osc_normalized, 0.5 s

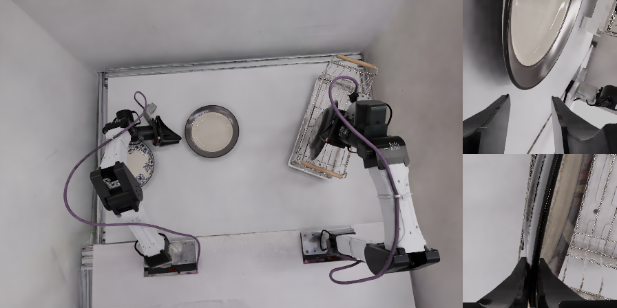R 372 -257 259, 51 11 -85, -25 -93 -27, 6. L 441 256 73, 17 -88 -45, 11 -43 89, 31. Camera 194 55 1031, 17 -1 -98, -7 -100 0

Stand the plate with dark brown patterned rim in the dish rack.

[-0.028, 0.002, -0.074, 0.000, 0.000, 0.000, 1.00, 0.003, 0.001, 0.002, 0.000, 0.000, 0.000, 0.29]
